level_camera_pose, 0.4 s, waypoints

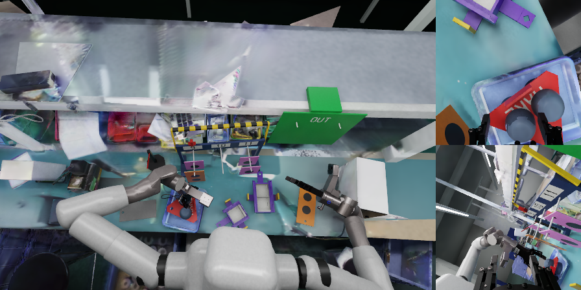R 323 936 244, -90 -19 39, -3 92 39, 45. L -103 1109 196, 21 97 -14, -47 -3 -88, 69. Camera 1222, 2 92 39, 100 -2 0
R581734311410481539497592539045 L474777299521597486453497412069

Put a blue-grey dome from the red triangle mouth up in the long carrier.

R581734311410481539497592539046 L462779301514598486431500428070
